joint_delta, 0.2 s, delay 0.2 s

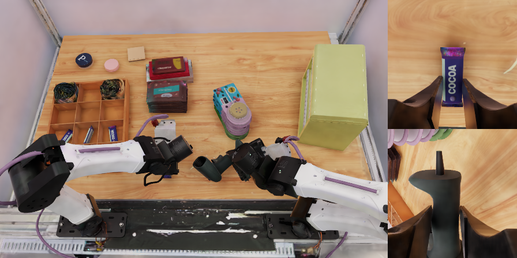R joints 58 56 26 -25 31 108, 186 -114 82, 70 16 -70, -58 -45 -68, 35. L joints -60 86 45 -33 -27 -56, 179 91 34, 52 1 -86, 0 -100 -1, 25. Camera -187 -27 936, 48 3 -88, 1 -100 -3

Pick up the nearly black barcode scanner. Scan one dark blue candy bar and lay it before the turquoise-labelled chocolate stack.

R500500500500500500465 L612427676343702531489
